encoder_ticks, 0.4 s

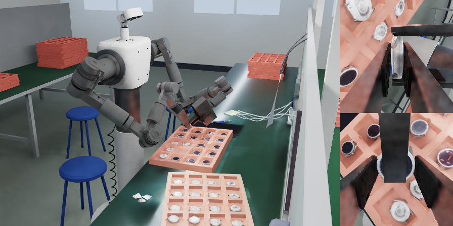R joints 143 -104 -146 -99 35 96 35, 300 134 124, 29 52 -80, 73 -67 -16, 41. L joints -112 -94 113 -98 -72 124 -27, 301 139 116, -62 -54 -57, -29 -52 80, 10. Camera 851 -1681 888, -32 88 -34, 94 34 0
3671,866,386,921,2444,3144,2443,41,772,975,3338,932,1232,3462,1736,10

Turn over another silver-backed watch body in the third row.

3671,866,386,921,2445,3144,2446,34,772,975,3339,932,1232,3461,1737,22
